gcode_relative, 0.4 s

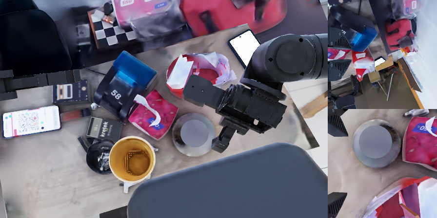R 228 -157 68, 3 2 -100, 75 -66 1, 101. L 403 156 201, 6 -87 -48, -39 -46 79, 20. Camera 126 32 862, 22 -7 -97, -28 -96 0

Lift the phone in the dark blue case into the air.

T1 G91 G1 X56.9 Y-81.8 Z-5.5 A2.2 B-2.7 C-14.5 S99.8
T2 G91 G1 X0.0 Y0.0 Z0.0 A0.0 B0.0 C0.0 S20.2
